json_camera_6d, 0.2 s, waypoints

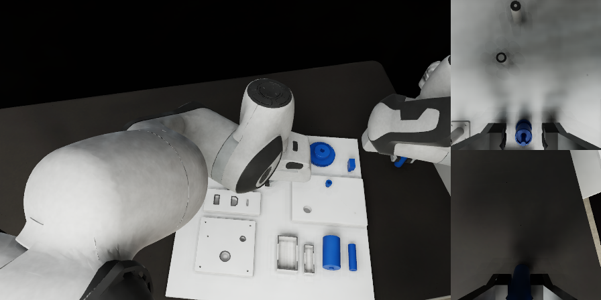R 386 15 858, 0 53 85, 100 8 -5, 15. L 69 65 836, 1 54 84, 100 7 -6, 30. Camera 765, 0 -53 -85
{"right": {"position": [0.386, 0.015, 0.858], "rotation": [0.091, -0.844, 0.529, 0.996, 0.077, -0.048], "gripper": 0.015}, "left": {"position": [0.069, 0.065, 0.836], "rotation": [0.091, -0.838, 0.537, 0.996, 0.073, -0.055], "gripper": 0.030}}

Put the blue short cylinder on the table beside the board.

{"right": {"position": [0.385, 0.017, 0.856], "rotation": [0.083, -0.842, 0.534, 0.997, 0.068, -0.047], "gripper": 0.033}, "left": {"position": [0.070, 0.065, 0.835], "rotation": [0.077, -0.839, 0.538, 0.997, 0.066, -0.040], "gripper": 0.000}}
